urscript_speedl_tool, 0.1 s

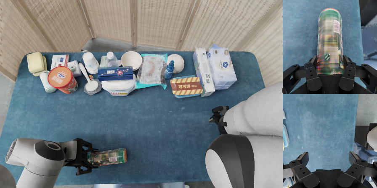R 249 544 65, 2 100 -4, 3 -4 -100, 85. L -188 801 -9, 60 79 -8, 13 -20 -97, 52. Camera 841, 2 94 35, 100 -2 0

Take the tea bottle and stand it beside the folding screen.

speedl(in_tool([-0.108, -0.037, 0.038, 0.02, 0.11, 0.01]), a=5) # right
rq_move(0) # right
speedl(in_tool([0.100, 0.021, -0.106, -0.04, 0.01, -0.04]), a=5) # left
rq_move(135) # left
